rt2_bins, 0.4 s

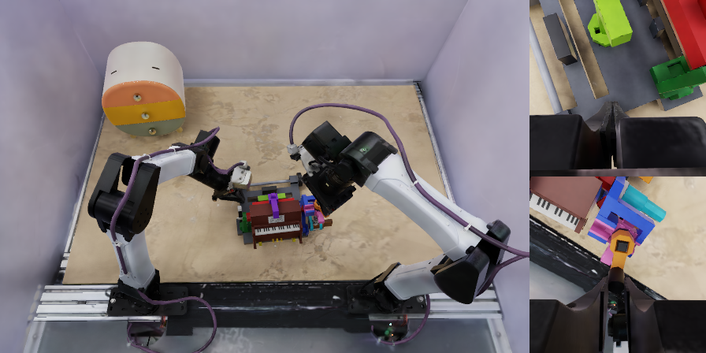R 175 -140 211, 16 16 -97, 62 -78 -3, 16. L 279 71 40, -20 -79 -58, -97 22 3, 0. Camera -162 13 966, 49 -1 -87, -1 -100 0

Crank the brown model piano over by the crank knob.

0 133 136 128 128 129 128 255 128 128 128 128 128 127 255
